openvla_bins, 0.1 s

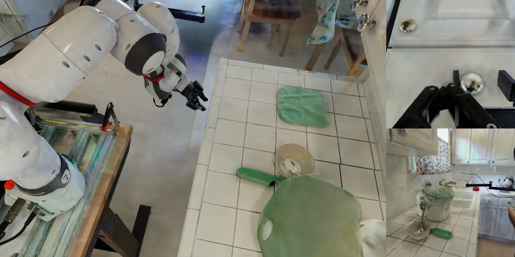R 52 -112 1222, 65 52 56, 19 -82 54, 54. Camera 831, 0 -56 -83

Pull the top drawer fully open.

133 130 129 128 128 128 155
